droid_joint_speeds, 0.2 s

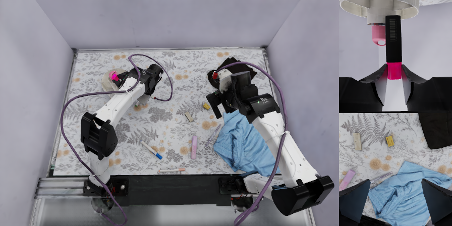R joints 16 80 76 -51 -2 -15, 319 -215 191, 54 18 -82, 49 -86 13, 93. L joints -29 121 109 -75 -54 90, 440 240 195, 42 69 -59, -87 49 -5, 25. Camera 4 9 896, 37 0 -93, -1 -100 -1

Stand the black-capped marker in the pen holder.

[0.00, 0.00, 0.00, 0.00, 0.00, 0.00, 0.00, 0.00, 0.00, -0.08, 0.07, 0.01, 0.00, 1.00]
